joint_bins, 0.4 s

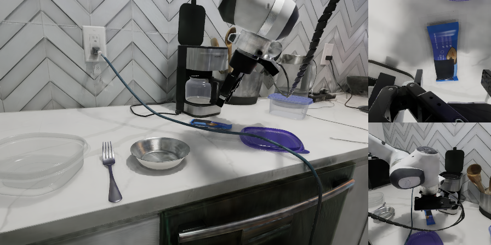R joints -4 7 -19 -118 29 134 -76, 593 -188 85, 30 20 -93, -56 83 0, 78. Camera 44 316 254, 79 -52 -31, -54 -84 5

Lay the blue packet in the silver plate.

129 144 133 129 141 141 125 227
